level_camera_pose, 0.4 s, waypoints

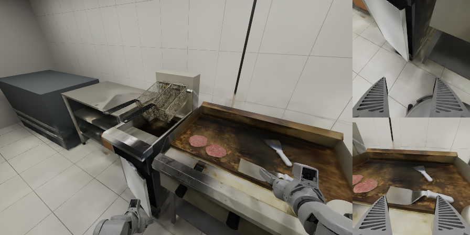R 414 494 379, 34 50 79, 92 0 -40, 119. L -191 861 382, 1 88 47, 100 0 -2, 119. Base. Camera 637, 0 50 86, 100 0 0
R604624345534550579592500460119 L452715345501588547600500498119 B500500500

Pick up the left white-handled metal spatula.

R604624345534550580592500461119 B518493523
